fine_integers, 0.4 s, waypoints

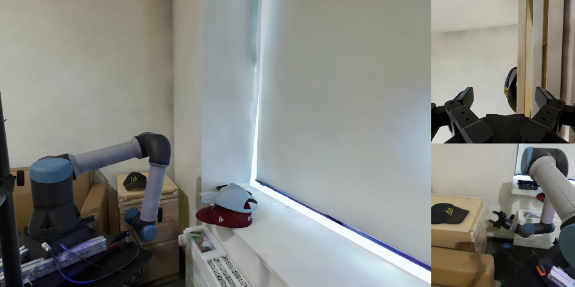R 584 130 -8, 71 64 31, 20 24 -95, 85. Camera -388 -829 530, 88 45 -13, 45 -89 2
58444,13034,-758,-11657,5462,-6852,8464

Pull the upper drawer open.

56417,19036,-4045,-12547,3002,-3869,8495
